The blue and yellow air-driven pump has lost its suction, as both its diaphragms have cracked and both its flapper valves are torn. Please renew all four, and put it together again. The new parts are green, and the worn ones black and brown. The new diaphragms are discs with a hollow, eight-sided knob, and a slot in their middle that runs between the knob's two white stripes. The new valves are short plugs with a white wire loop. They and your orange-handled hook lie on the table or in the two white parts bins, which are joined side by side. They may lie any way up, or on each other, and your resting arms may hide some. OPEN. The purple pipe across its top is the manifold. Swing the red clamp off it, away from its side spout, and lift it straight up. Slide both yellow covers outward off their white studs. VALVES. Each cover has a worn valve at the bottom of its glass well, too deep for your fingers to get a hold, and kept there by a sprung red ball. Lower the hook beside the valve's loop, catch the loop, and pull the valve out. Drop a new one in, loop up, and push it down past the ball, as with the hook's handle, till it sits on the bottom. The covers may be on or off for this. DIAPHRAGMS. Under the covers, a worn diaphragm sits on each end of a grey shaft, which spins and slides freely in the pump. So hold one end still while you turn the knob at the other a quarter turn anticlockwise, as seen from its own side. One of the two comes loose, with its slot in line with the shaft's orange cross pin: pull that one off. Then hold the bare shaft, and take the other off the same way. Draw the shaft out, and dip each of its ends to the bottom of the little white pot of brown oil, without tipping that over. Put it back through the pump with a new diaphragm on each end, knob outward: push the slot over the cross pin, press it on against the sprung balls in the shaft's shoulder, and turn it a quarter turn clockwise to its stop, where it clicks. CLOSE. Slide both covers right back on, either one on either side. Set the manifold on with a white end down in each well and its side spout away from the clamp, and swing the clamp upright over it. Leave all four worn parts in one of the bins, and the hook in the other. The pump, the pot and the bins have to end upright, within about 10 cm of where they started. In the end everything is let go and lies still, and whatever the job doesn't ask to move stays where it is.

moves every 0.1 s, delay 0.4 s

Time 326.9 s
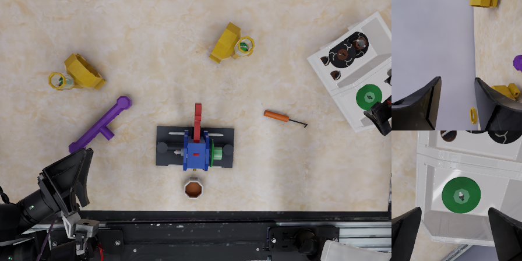C597 R616672249471588538573495568089 L448645221584511553499598482045

R508510490491505501500
R506509489491504501500
R503509488492504502500
R501509487492503502500
R501509487493503502500
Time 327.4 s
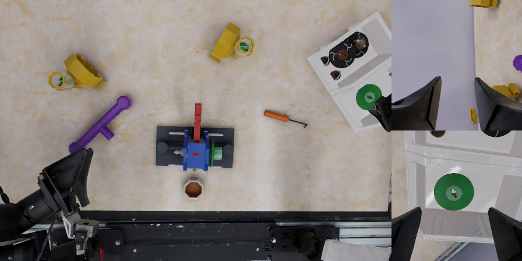C597 R619672251474589537575495566089 L448645221584511553499598482045

R501509488493503502500
R501508489494503502500
R501506492495502501500
R500503495
hold
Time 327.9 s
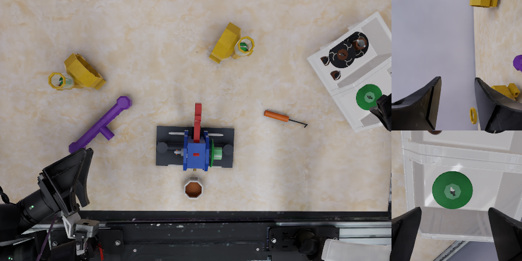C597 R620673250474590535576497565089 L448645221584511553499598482045

hold
R500498502
R500498502
R500498502
hold
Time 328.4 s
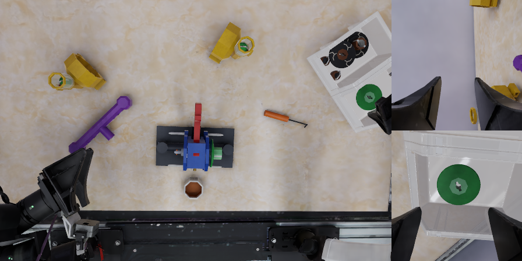C597 R620675248474591531578501563089 L448645221584511553499598482045

hold
R499507504501496500500
R499515506501493500500
R498523508501491500500
R498528509502490500500
R497528509502492500500
R495525507503494500500
R493524505502495501500
R492519503501496502500
R492517504501496502500
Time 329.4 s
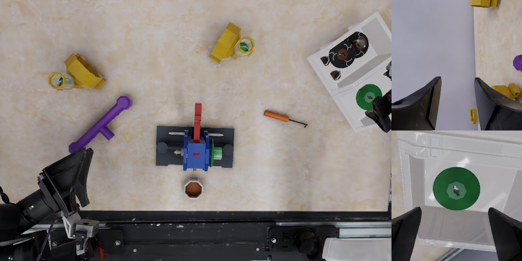C597 R621680249473592529574501567089 L448645221584511553499598482045

R491516503501496502500
R490517503501496502500
R489518502501496502500
R488519502500496502500
R488517501500496502500
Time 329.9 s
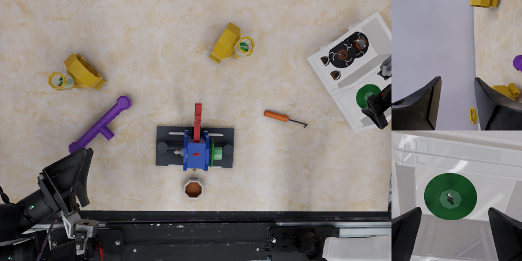C597 R622685250473592530574500567089 L448645221584511553499598482045

R489514501500497502500
R490511500500497502500
R490509500500497502500
R490509499500497502500
R490509499500497502500
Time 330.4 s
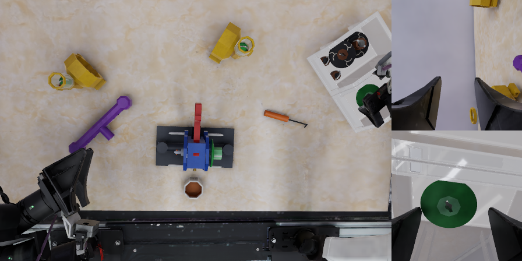C597 R621688251473592530573500568089 L448645221584511553499598482045

R491508499500497502500
R494504501
R497501502
hold
hold
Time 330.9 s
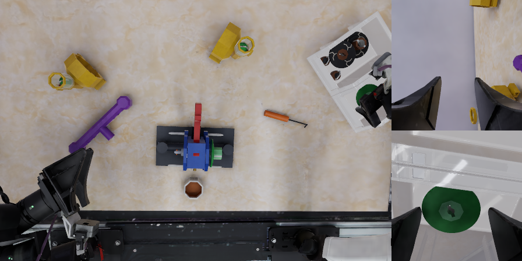C597 R620690250472592529573501569089 L448645221584511553499598482045

hold
hold
hold
R500500499499500500460
R500500499500500500460
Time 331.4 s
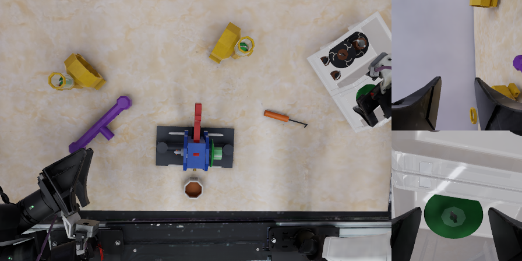C597 R619690251471591530571500570089 L448645221584511553499598482045

R500500499500500500460
R501500500500500500460
R500500499500500500460
R500500499500500500460
hold
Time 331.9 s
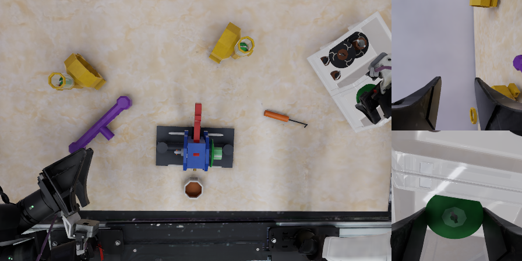C597 R619690251471591530571500570069 L448645221584511553499598482045

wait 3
R501495502 L509499500493502497500
R502490505 L519497500486504495500
R503485508 L527496500479505493500
R505479510 L530493502476505492500
R504472510 L528495503474503491500
R503468506 L527499504472502491500
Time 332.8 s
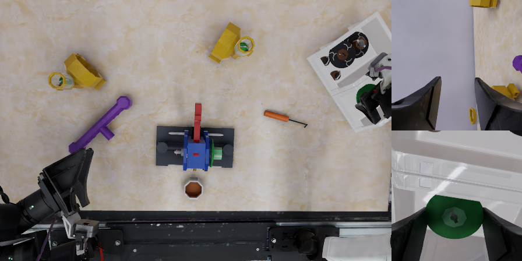C597 R619690251471591530571500570069 L450645221585512551500598478045

R501463503 L527499504471502491500
R500458501 L527495505472502491500
R493452497499502502490 L527493505473502492500
R486449491498504505490 L527493504474502492500
R485459489497504505490 L519493504481500494500
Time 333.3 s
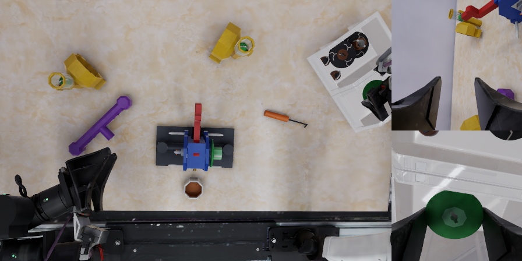C597 R620683254471591530571500570069 L463644220591516538506587451045

R476459485497506508490 L516492504484500494500
R470456482497508509490 L515491505487500494500
R463451479497510511490 L518488506487501494500
R470456483499509509490 L515487506492501495500
R468459480498509510490 L515485506492501495500
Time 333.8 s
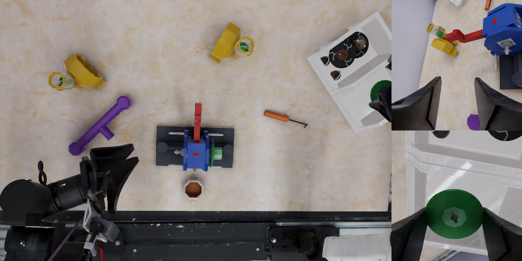C597 R617675252467591526572507569069 L472645220594518528509567426045

R466464477496510511490 L516485507491501495500
R461465474494511513490 L519485507489502494500
R468468480495509511490 L515486507493501495500
R467465480496509511490 L515487506492501495500
R466465478496510512490 L517486505492501494500
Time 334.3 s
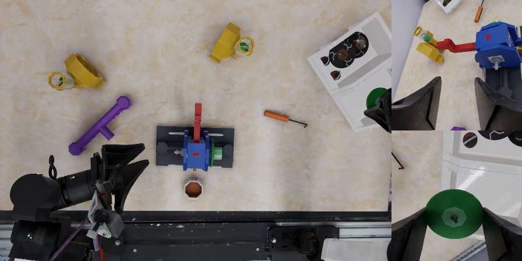C597 R607664246460588526576516563069 L478644220596518522510553416045

R461462474495511513490 L521485506490502494500
R468466479496509511490 L516485506493501495500
R467464480496509512490 L516484507493501494500
R465466479495510513490 L517483507493501494500
R460466475493511514490 L521484507490502493500
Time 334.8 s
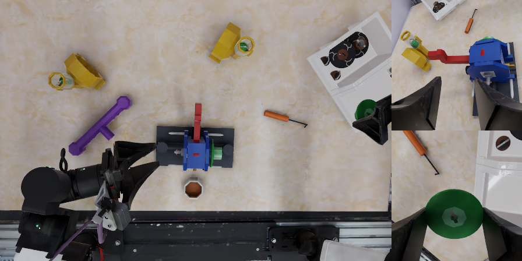C597 R596657239451584524578531554069 L484644220597516516509537408045

R467469479495509511490 L517484506493502494500
R464467481496510512490 L510484506498500495500
R462470482495511513490 L505484505502499497500
R456471480494511515490 L504485505504499497500
R465474487497509512490 L503487505504500498500
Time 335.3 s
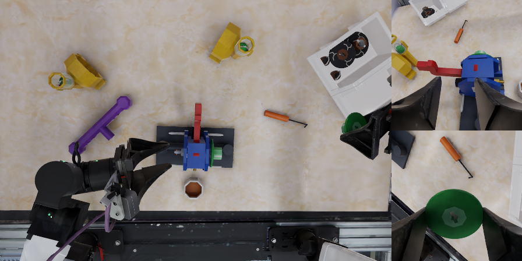C597 R585649233443579523578543545069 L490644220599513511508522403045

R464474492498510512490 L503487505505500498500
R461477495497511512490 L502488505505500499500
R453479494496511514490 L502493503503500499500
R463480497498509511490 L501497502
R463480500499510512490
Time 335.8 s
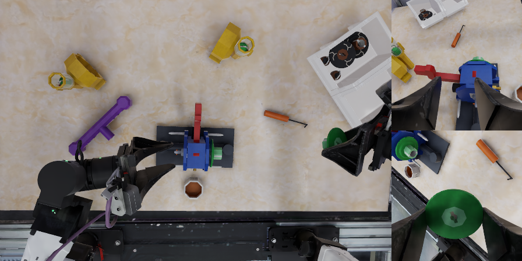C597 R573643226435573523575556534069 L491641221599511511508520402045

R462482505499511512490
R453485504497511513490 L500502500
R463484505499509511490 L500502500
R464482509500511512490 L500502500
R463482511500512512490 L500502500
